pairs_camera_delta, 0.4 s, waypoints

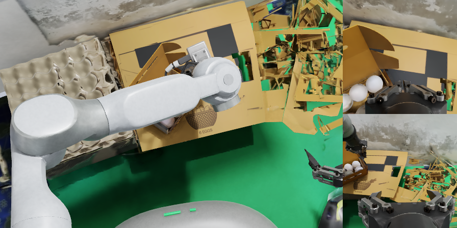R 347 65 1017, -30 -57 76, 93 -36 10, 97. L 62 -120 1195, -10 -18 98, 90 -43 2, 4. Camera 1382, 0 -25 -97

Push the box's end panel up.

L: position x=+5 y=-1 z=+15 rotation rx=+0.5 ry=+0.7 rz=-1.0 grip=-4
